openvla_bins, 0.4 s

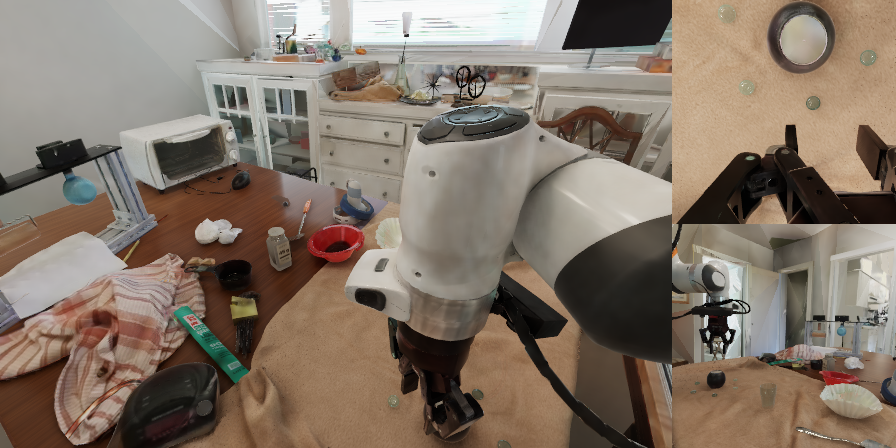R 103 222 401, 2 85 52, 35 48 -80, 49. Camera 529, -3 -85 -52

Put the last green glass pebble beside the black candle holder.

141 93 119 127 127 129 254
